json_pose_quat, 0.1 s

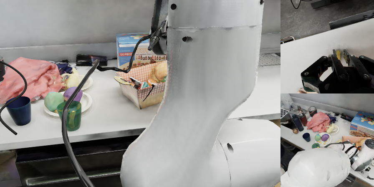R 507 -129 230, -3 0 -100, 18 98 0, 25. Camera -262 130 727, 86 -10 -49, -12 -99 0
{"arm": {"position": [0.507, -0.129, 0.230], "rotation": [0.017, -0.093, -0.996, -0.001], "gripper": 0.025}}

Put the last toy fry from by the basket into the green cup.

{"arm": {"position": [0.507, -0.129, 0.215], "rotation": [0.003, -0.091, -0.996, 0.002]}}
